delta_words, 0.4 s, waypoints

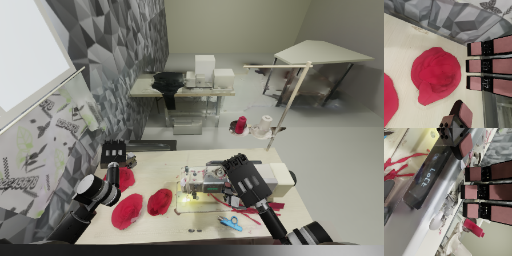R 156 647 371, -86 37 35, 31 -16 94, 28, tips -24 93 159, -31 122 151, -40 139 124, -37 159 100. L -390 741 519, 44 63 64, 88 -17 -44, 42, tips -22 -99 157, -31 -140 156, -36 -161 132, -36 -179 105. Base. Camera 884, 0 68 73, 100 1 0

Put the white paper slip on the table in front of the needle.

R right 1 up 4 tipaway 0 close 1t499500500i500500500m500500500r500500500 L right 0 close 1t500500500i500500500m500500500r500500500 B500500500
